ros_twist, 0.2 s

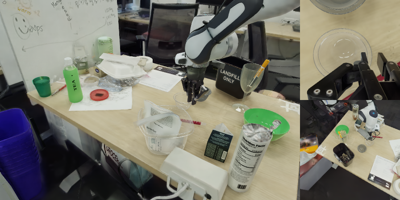R 695 -99 63, -1 0 -100, -100 8 1, 23. Camera 255 512 522, 64 -55 -53, -64 -77 2

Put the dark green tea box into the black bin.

twist: {linear: {x: 0.000, y: 0.000, z: 0.000}, angular: {x: 0.00, y: 0.00, z: 0.00}}
gripper: {position: 0.023}
